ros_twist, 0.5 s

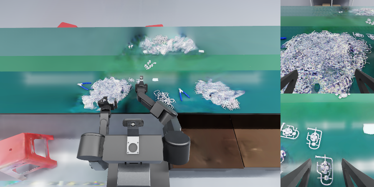R 601 -37 33, 71 -2 -71, -3 -100 0, 55. L 447 227 80, 94 -1 -35, 0 -100 1, 99. Camera -140 -39 1237, 48 1 -88, 0 -100 -1

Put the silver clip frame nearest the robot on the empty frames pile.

right_twist: {linear: {x: 0.000, y: 0.000, z: -0.029}, angular: {x: 0.00, y: 0.00, z: 0.00}}
right_gripper: {position: 0.056}
left_twist: {linear: {x: 0.000, y: 0.000, z: 0.000}, angular: {x: 0.00, y: 0.00, z: 0.00}}
left_gripper: {position: 0.099}
